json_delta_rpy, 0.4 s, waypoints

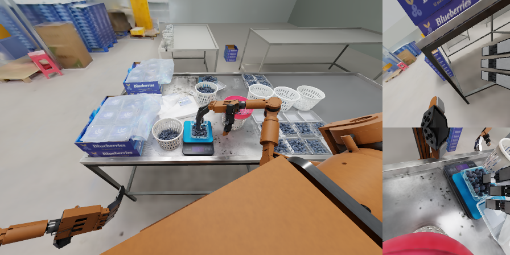R 448 -376 113, -59 9 -80, -80 4 60, 112, tips -130 -32 146, -222 -159 110, -198 -185 88, -171 -215 87. L 451 383 -80, 91 30 -27, 31 -95 0, 121, tips -132 38 143, -216 178 107, -192 209 104, -161 233 93. Base. Head -26 49. Camera 81 -24 676, 60 -29 -75, -43 -90 0

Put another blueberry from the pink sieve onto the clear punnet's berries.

{"right": {"position": {"x": -2.5, "y": 0.4, "z": -5.1}, "rotation": {"roll": 0.1, "pitch": 0.7, "yaw": 0.5}, "thumb": {"thumb_x": 0.3, "thumb_y": -0.5, "thumb_z": -0.2}, "index": {"index_x": 0.3, "index_y": 0.4, "index_z": -0.6}, "middle": {"middle_x": 0.2, "middle_y": 1.0, "middle_z": -3.4}, "ring": {"ring_x": 0.2, "ring_y": 1.0, "ring_z": -3.2}}, "left": {"thumb": {"thumb_x": 0.0, "thumb_y": -0.3, "thumb_z": 0.1}, "index": {"index_x": 0.4, "index_y": -0.3, "index_z": 0.4}, "middle": {"middle_x": 0.4, "middle_y": -0.3, "middle_z": 0.4}, "ring": {"ring_x": 0.1, "ring_y": -0.1, "ring_z": 0.1}}, "head": {"pan": 0.0, "tilt": -0.1}}
